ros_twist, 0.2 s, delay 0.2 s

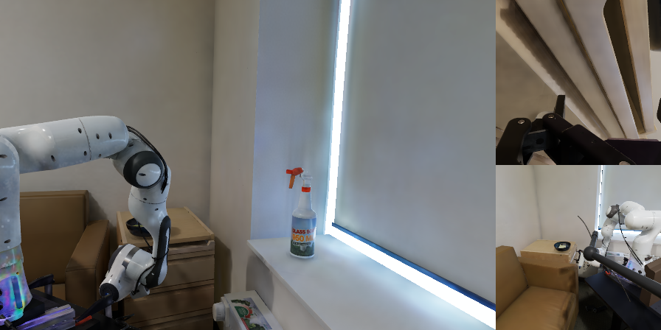R 651 130 -54, 95 32 -6, 18 -38 91, 90. Camera -379 -817 498, 89 45 -11, 46 -89 3

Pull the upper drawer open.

twist: {linear: {x: 0.000, y: 0.000, z: 0.000}, angular: {x: 0.00, y: 0.00, z: 0.00}}
gripper: {position: 0.090}
